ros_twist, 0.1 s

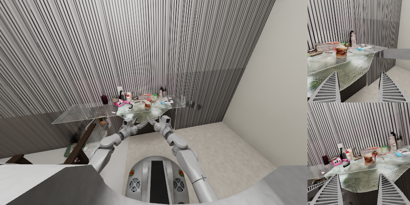R 348 30 108, 89 43 -14, 38 -89 -26, 99. L 358 135 63, 86 -47 -21, -48 -88 0, 104. Base. Camera -234 25 594, 86 0 -50, 0 -100 0

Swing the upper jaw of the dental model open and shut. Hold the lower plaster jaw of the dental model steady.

right_twist: {linear: {x: 0.000, y: 0.000, z: 0.000}, angular: {x: 0.00, y: 0.00, z: 0.00}}
right_gripper: {position: 0.100}
left_twist: {linear: {x: 0.000, y: 0.000, z: 0.000}, angular: {x: 0.00, y: 0.00, z: 0.00}}
left_gripper: {position: 0.106}
cmd_vel: {linear: {x: 0.033, y: 0.035}, angular: {z: -0.06}}
